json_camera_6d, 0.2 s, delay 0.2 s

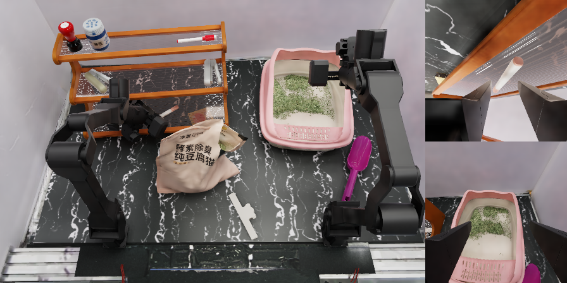R 332 -190 876, 4 -34 94, 100 0 -5, 86. L -187 -87 1123, 48 -5 88, -74 -56 37, 37. Camera 951, -4 -53 -85
{"right": {"position": [0.332, -0.190, 0.876], "rotation": [-0.021, -0.941, -0.339, 0.999, -0.004, -0.049], "gripper": 0.086}, "left": {"position": [-0.187, -0.087, 1.123], "rotation": [-0.476, 0.826, 0.301, -0.739, -0.561, 0.372], "gripper": 0.037}}

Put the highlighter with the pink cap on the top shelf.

{"right": {"position": [0.332, -0.190, 0.876], "rotation": [-0.021, -0.940, -0.341, 0.999, -0.004, -0.049], "gripper": 0.086}, "left": {"position": [-0.178, -0.089, 1.137], "rotation": [-0.584, 0.743, 0.328, -0.664, -0.669, 0.333], "gripper": 0.037}}
